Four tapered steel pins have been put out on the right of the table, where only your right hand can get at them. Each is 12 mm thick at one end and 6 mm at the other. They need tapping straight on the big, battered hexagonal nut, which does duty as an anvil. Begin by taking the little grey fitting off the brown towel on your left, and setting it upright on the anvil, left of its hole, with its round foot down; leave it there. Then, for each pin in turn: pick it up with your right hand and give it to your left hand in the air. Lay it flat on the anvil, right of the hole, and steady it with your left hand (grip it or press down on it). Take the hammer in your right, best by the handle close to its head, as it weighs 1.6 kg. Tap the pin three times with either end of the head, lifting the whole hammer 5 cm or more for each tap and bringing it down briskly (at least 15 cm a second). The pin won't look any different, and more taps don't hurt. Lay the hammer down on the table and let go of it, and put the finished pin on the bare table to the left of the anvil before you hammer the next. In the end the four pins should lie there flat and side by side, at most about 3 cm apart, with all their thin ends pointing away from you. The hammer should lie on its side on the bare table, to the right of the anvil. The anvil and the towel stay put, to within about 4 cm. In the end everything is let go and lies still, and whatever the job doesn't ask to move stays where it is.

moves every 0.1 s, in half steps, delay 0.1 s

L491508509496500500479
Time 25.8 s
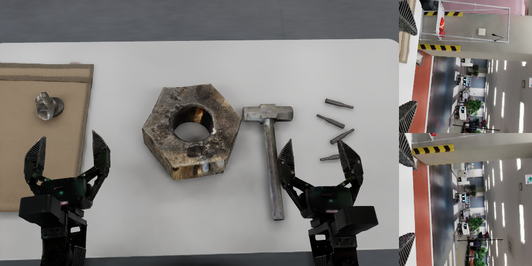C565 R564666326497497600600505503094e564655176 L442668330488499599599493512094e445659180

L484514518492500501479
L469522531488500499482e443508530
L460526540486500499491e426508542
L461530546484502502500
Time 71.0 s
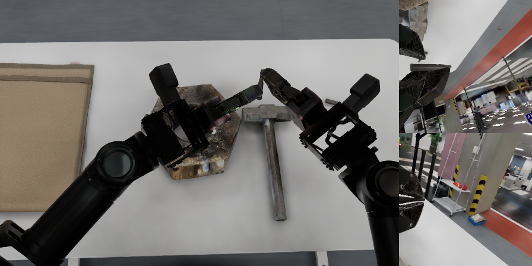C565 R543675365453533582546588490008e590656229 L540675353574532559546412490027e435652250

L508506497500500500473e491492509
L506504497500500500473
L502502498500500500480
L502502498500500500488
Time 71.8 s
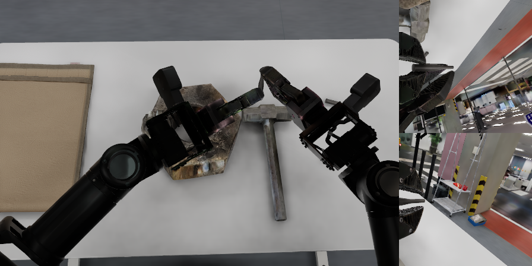C565 R543675365453533582546589490027e590656229 L541677352574532560546412490013e433651251

R512496497499500494500 L486500497503504508490e477486512
R526488495501500490500 L472494497508510517490
R535490486502498482500 L465508490510512523490
R536502476501496476500 L466526479511514527490
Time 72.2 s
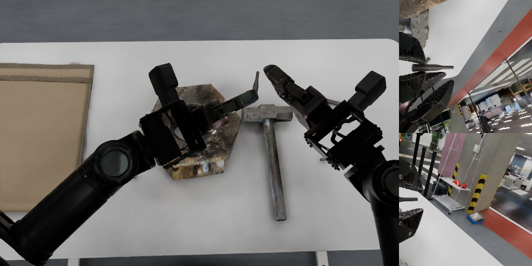C565 R547673364455536582552585491028e593655228 L536677351573537558554417484013e428649253

R524528461501496472526 L467538471509516529490
R513548454501496470526 L465534476511516531490
R503562447501496470520 L467534475511516531490
R501558450501496472508 L467536473509516529490
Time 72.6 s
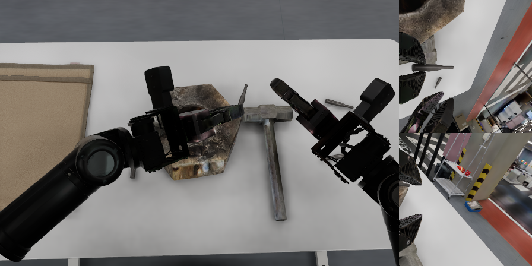C565 R552681356462543582569572494052e598653222 L528686346570549553568433472013e421645254

R499558448501494472500 L467536475509516529490
R501558450501494472500 L465534476511516529490
R499560448501496470500 L476524480511516529490
R497554450499496472500 L485516488509514527490
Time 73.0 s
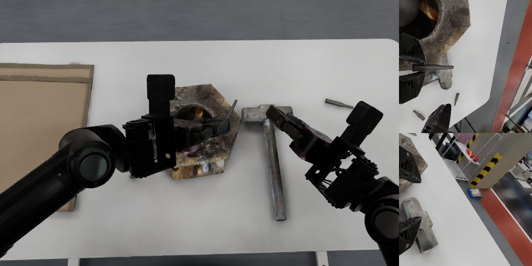C565 R553692347470549582583556496054e600653214 L521693341564560549577451460013e417641256

R494536466498496484500 L495502494508510517490
R499528474500496482500 L498502496508510517490
R501528476502496478500 L495506494508512523490
R496524478500496484500 L500500498506510517490
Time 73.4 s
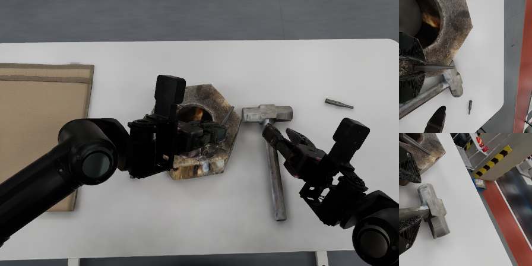C565 R554699341476553581590543499054e601652210 L520695340558566548580465451013e417638259

R497516488500498482500 L504500500508510517490
R499512494501498474500 L500508500509514525490
R494510499503494472500 L500508500509516529490
R494510503503494470500 L498506504511514529490e527484527
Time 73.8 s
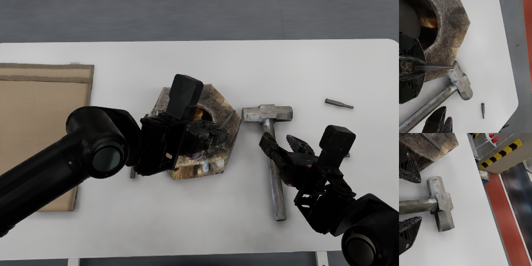C565 R554702339484556581596527501054e601652211 L520696340551572547580481442013e420635263

R496512504501496472500 L500508502511512525490e526490519
R492510503501494476500 L502510500506510521490
R496510504502496480500 L500510502506508515490
R498514502500498484500 L500510502505506510490
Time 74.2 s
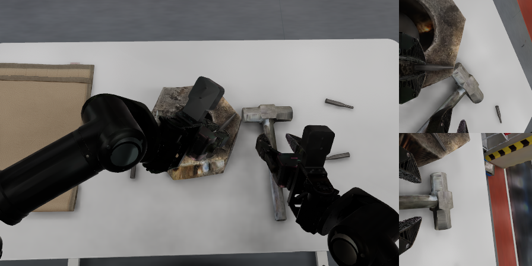C565 R554704340492557582599509503054e601652214 L520698340543577548577497436013e424633267

R498516502499498488500 L498514498501504506490
R496516502499498488500 L500512498
R498512504501498490500 L498514498
R496510502501498494500 L498514496500500504490
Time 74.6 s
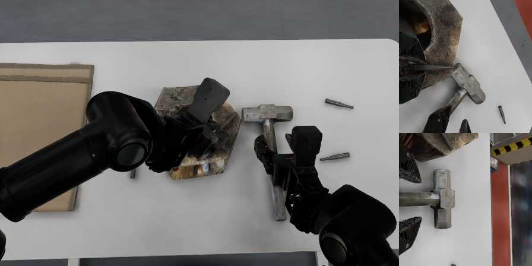C565 R554706341496557582600501505054e600653216 L520699341542577548576499435013e426632268

R498506500 L498512496
L497512494
L495510494
L495510494
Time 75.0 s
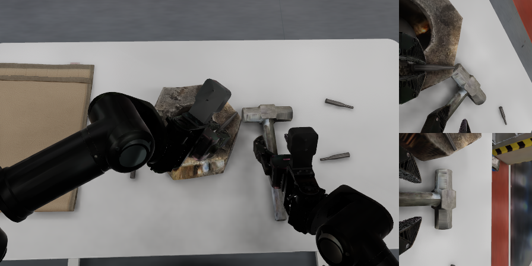C565 R554707341496557582600500505054e600653217 L520699341541577549576501435013e426632268

L497510494
L497510494
L497508494
L497508494
L497508494
L497508494
L497508494
L497508494
L497508494
L497508494
L497508494
R499514506 L498508496
R499530510 L497508494
R499542510 L497508494
R499544512 L498508496
R499534510 L498508496
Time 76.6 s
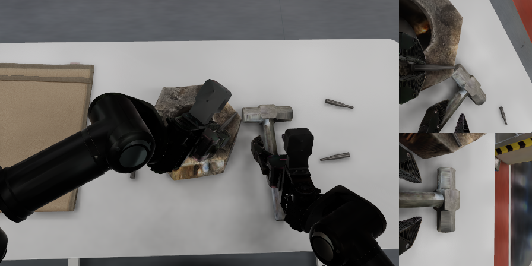C565 R554714343496557582600500505054e598654218 L520699341541577549576501435013e426632268

R499522506 L497508494
R500510502498500500460 L497508494
R500504500498500500460 L498508496
R500500500500500500460 L498508496
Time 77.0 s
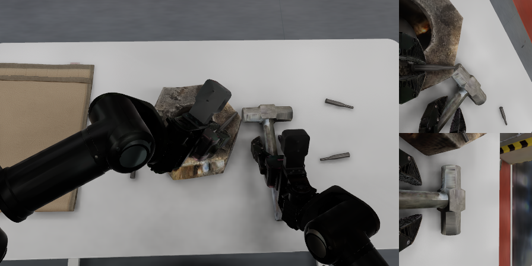C565 R553716344496558582600500505030e596655219 L520699341541577549576501435013e426632268

R500500500500500500470 L497506494
R500500500500500500470 L497506494
R500500500500500500470 L498508496
R500494500 L498508496
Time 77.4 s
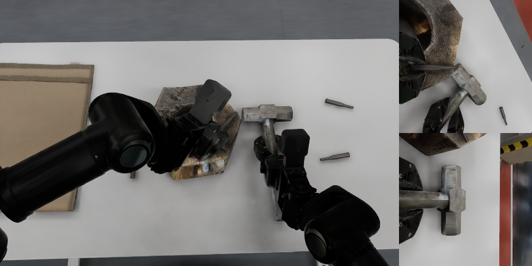C565 R553716344496558581600500505030e596655219 L520699341541577549576501435013e426632268

R500488500 L497506494
R500472500500500504490 L497506494
R500456502501500508490 L498508496
R499428510502500518490 L498508496
R500402518503498530490 L497506494
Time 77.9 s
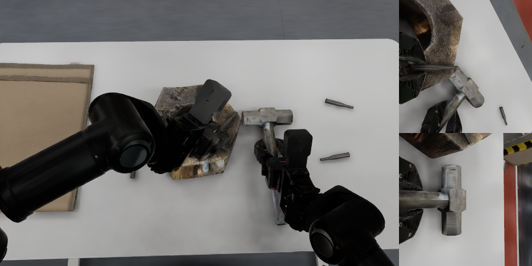C565 R553715340492562578600506505030e599653218 L520699341541577549576501435013e426632268

R501384526506498536490 L497506494
R503382526506498538490e519488494 L498508496
R494398519504498538490e511494493 L498508496
R487408513504498540490 L497506494
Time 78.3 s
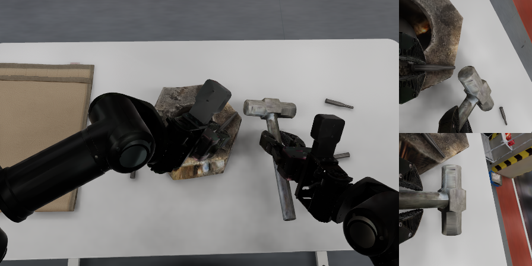C565 R551699341472560575594535507030e603651216 L520699341541577549576501435013e426632268

R479418510502498540490 L497506494
R475426507502498538490 L498508496
R473430507502498538490 L498508496
R472434505502498540490 L497506494
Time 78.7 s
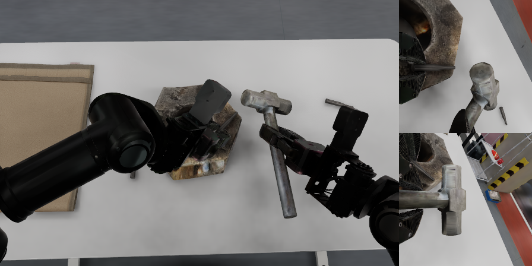C565 R545690339456554572581558507030e603651215 L520699341541577549576501435013e426632268

R474436505502498540490 L497506494
R474434503500498540490 L498508496
R472434501500496542490 L498508496
R472434501502496542490 L497506494
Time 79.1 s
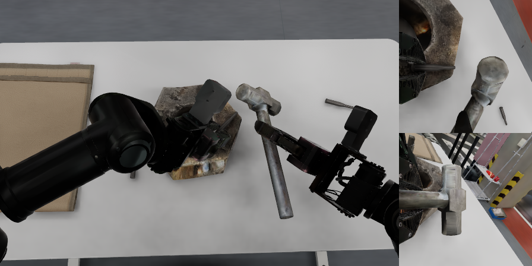C565 R540684337443544569566575506030e602652214 L520699341541577549576501435013e426632268

R472434501500498540490 L497506494
R472434501500498542490 L498506496
R470430499502496542490 L498508496
R472432499500496542490 L497508494
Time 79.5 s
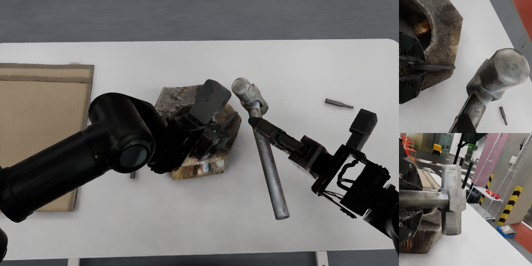C565 R535678335432531567544590503030e600653213 L520699341541577549576501435013e426632268

R472432497500496542490 L497506494
R470430499501496544490 L498506496
R472424499501498544490 L498508496
R472426499503498544490 L498506496
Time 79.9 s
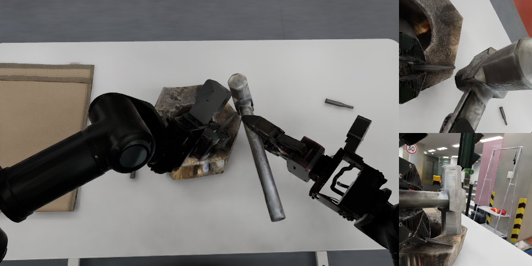C565 R529671333425516564519598499030e597655213 L520699341541577549576501435013e426632268

R476434497504496536490 L497506494
R480446498503496528490 L497508494
R488452503506498517490 L498508496
R494452505507500511490 L498506496
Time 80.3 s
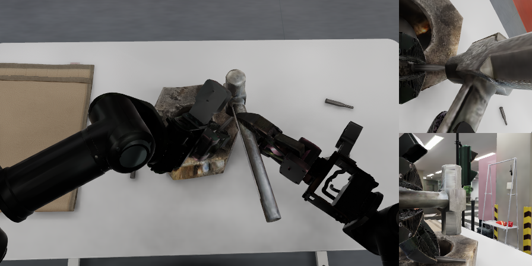C565 R526668332422505563504600497030e594656213 L520699341541577549576501435013e426632268

R496456504507500509490 L498506496
R496458504507500507490 L497506494
R498458504507500507490 L497508494
R498458502509498507490 L498508496
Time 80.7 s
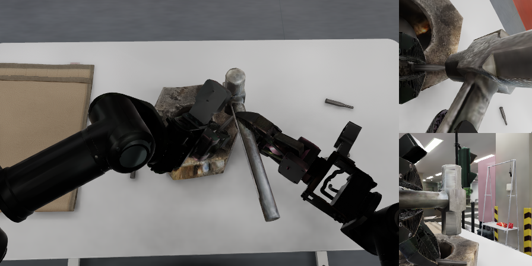C565 R525665332422503563502600498030e594656214 L520699341541577549576501435013e426632268

R498466502507498505490 L498506496
R500482504 L497506494
R502490502 L497506494
R502496502 L498506496
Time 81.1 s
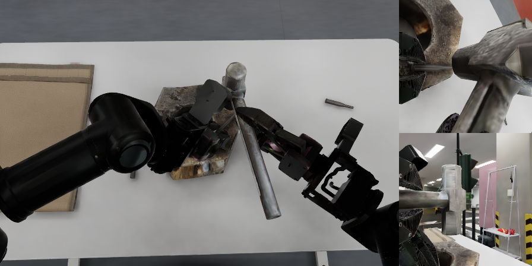C565 R525663333422501563501600499030e594656214 L520699341541577549576501435013e426632268

L498506496
L498506496
L497508494
L497506494
L498506496
R506530497 L498506496
R512558497 L498506496
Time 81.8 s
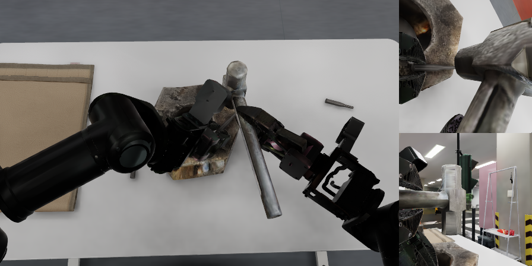C565 R526662333422499562499600501030e594656214 L520699341541577549576501435013e426632268

R508570497 L497508494
R502556498 L497508494
R496552498 L498506496
R496568500 L498506496
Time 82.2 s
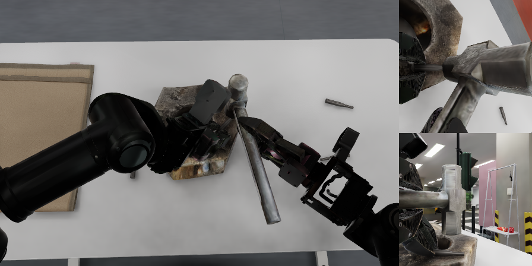C565 R527674333422499563500600501030e594656215 L520699341541577549576501435013e426632268

R498584498 L497506494
R498522498 L497506494
R498466500 L498506496
R498438496 L498506496
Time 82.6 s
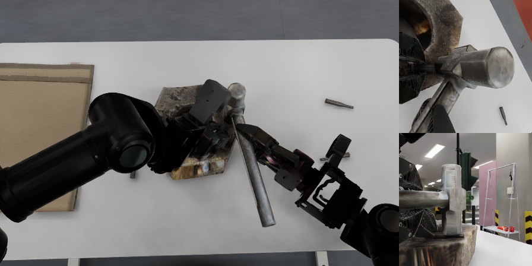C565 R527678333422501562500600499030e593657216 L520699341541577549576501435013e426632268

R500420498 L498506496
R500422498 L498506496
R502428498 L498506496
R502488498 L498506496
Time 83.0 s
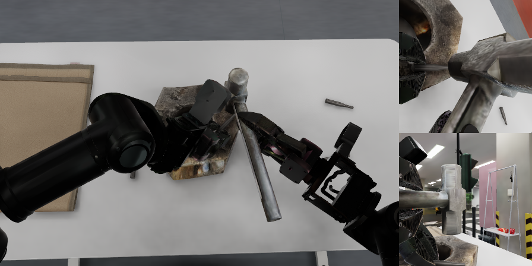C565 R527664333422501562500600499030e594656215 L520699341541577549576501435013e426632268

R502544500 L498506496
R500576498 L498506496
R496556496 L498506496
R496548498 L498506496
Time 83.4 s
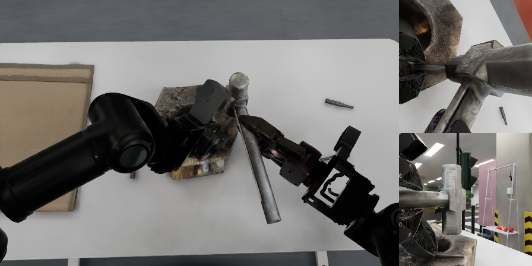C565 R527673332422501563501600500030e593657215 L520699341541577549576501435013e426632268

R498566500 L498506496
R498586498 L498506496
R496524498 L498506496
R496464500 L498506496
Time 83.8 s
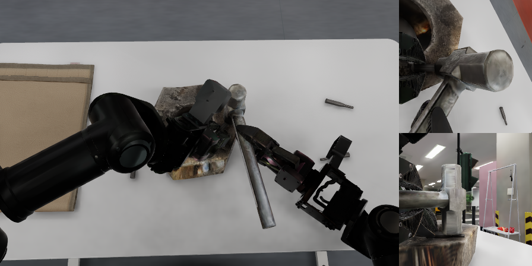C565 R527681333422499562499600500030e593657216 L520699341541577549576501435013e426632268

R498438496 L498506496
R500420498 L498506496
R502424500 L498506496
R502428498 L498506496
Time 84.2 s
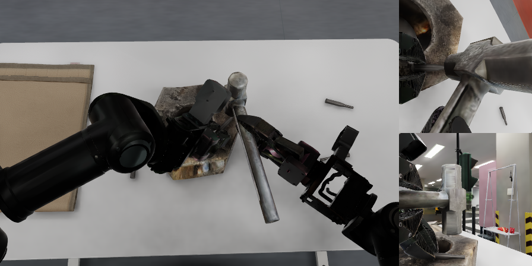C565 R527668333422500562500600499030e593657215 L520699341541577549576501435013e426632268

R502486498e491504493 L498506496
R502546498e486506499 L498506496
R500574498 L498506496
R500556500 L498506496
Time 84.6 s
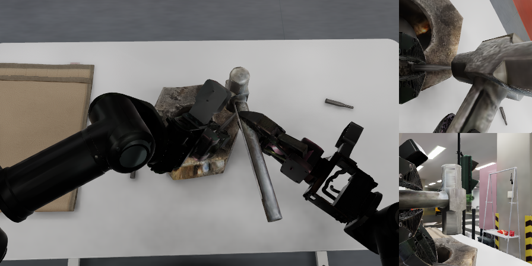C565 R528671332422501563501600499030e592657215 L520699341541577549576501435013e426632268

R496548500 L498506496
R496568500 L498506496
R496584496 L498506496
R496522498 L498506496
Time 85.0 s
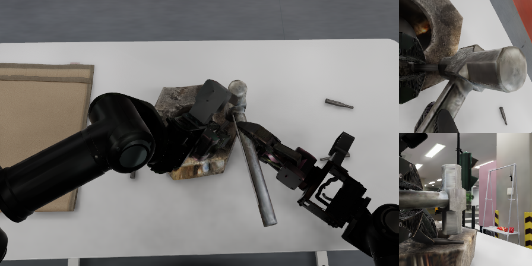C565 R527681332422499562499600501030e591657216 L520699341541577549576501435013e426632268

R496464500 L498506496
R498438498 L498506496
R514440499505502489490 L498506496
R528464501506504477490 L498506496
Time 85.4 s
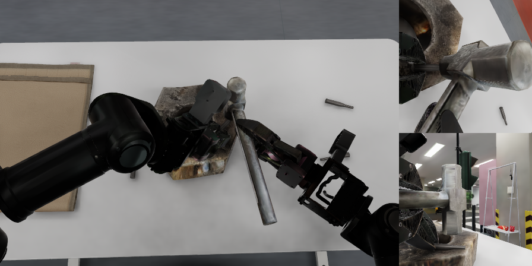C565 R527672333422501562502600501030e592657215 L520699341541577549576501435013e425632268

R537502506503506468490 L491496489
R533518511504506463490 L486488481498498498490
R532528513506504459490 L477472470498494496490
R532530513506504459490 L472456465500492496490
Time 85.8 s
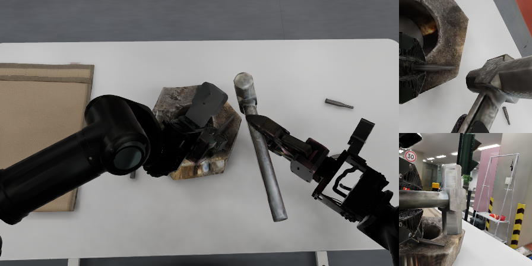C565 R534675334426519565527596503030e596655213 L517699336540579547577499436013e422633266

R534526517506506459490 L470454461501490492490
R534524517508508461490 L469464455501486490490
R532526517508506461490 L465476451499482490490
R532530515506506459490 L465474453499482490490
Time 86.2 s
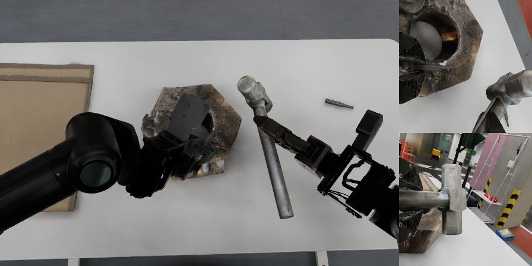C565 R540680337436535569553585506030e600653213 L509694326538578550583496444013e412635258

R532528517506506459490 L458478460499480488490
R534520521508506459490 L454484463499478488490
R534520521508506459490 L448492465497476488490
R537522522508508459490 L446494467497476488490
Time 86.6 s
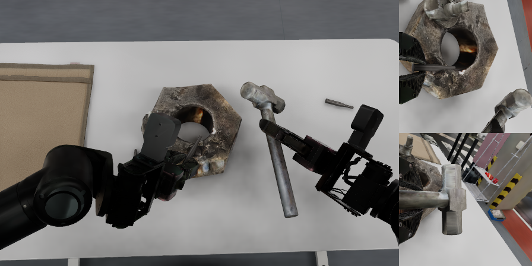C565 R547688340452551572577563507030e602652215 L497693317534577554591488460013e401637245

R537520522508508459490 L443494472499476488490e456504430
R537520522508508459490 L445494472499476488490e458500430
R535520523510508459490 L441498478499476488490
R535522523510506459490 L440502486499476490490
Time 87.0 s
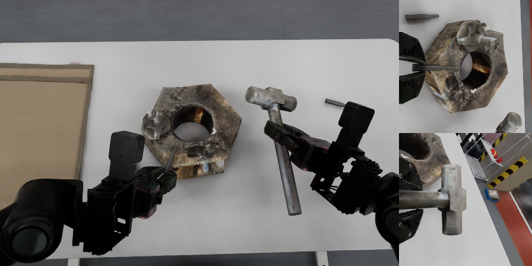C565 R552694342469559575592539506030e602652217 L485695311530576558595480476013e393636233

R528534517508506461490 L441508498499480490490
R524542516508508461490 L443512508499482490490
R517554512508508463490 L438516521499482494490
R513562509508508465490 L438520527499482494490
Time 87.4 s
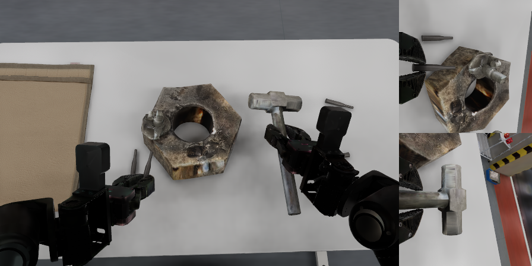C565 R555703344484562577598518506030e600653218 L475699311528576559596475487013e388633226

R513558509507508469490 L439520529499484494490
R513550507507506475490 L437522529499484494490
R515532510506506483490 L439522531501484494490
R517524510505506489490 L443524530501484494490
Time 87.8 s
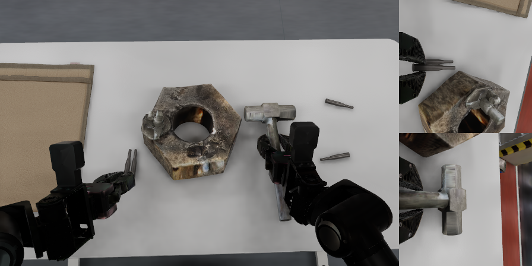C565 R554715343494562578600503505030e596655219 L463705315525576560596471497013e386631223

R517510512507506493490 L469534529502490496490
R517506512505504493490 L493540529
R519506506503504494525 L510534519e526538501
R519504504503504494525 L510522515e522530500
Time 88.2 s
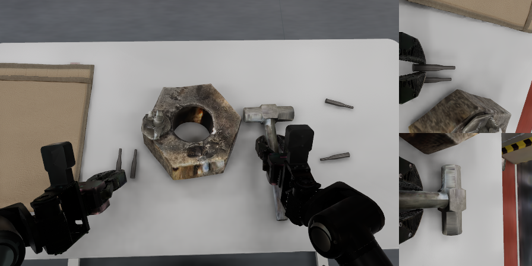C565 R554715345495560580600503504038e595655219 L460714318524576561595470501013e387634222

R518508500501504494523 L507512511
R519520490497504492510 L503506512
R519520490497504492500 L503498510502498500514
R519522488497504492500 L501496508500498500506
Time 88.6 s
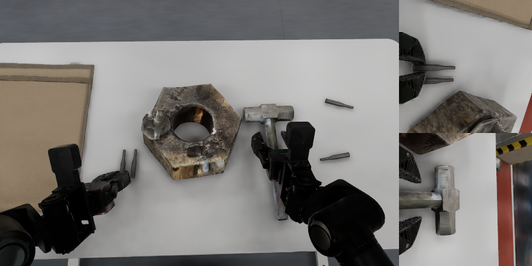C565 R555714346496559581600502503054e595655219 L461716319523575562595469501013e389636222

R512506483498502496500 L499496506500498500505
R506484481 L497496506
R507468489 L492480503
R508468495e501500492 L488464501
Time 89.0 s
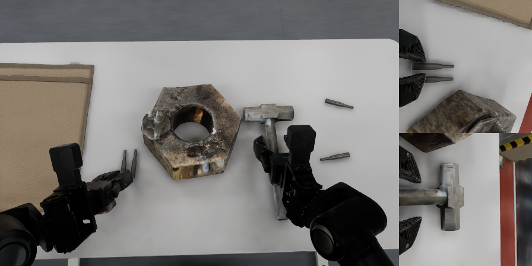C565 R556712344497560580600501503054e596655218 L461716318523576561595470502018e389635222

R507464493e501500492 L488440501
R505454493 L488426501
R518456496 L490432503
R530464497 L492444503
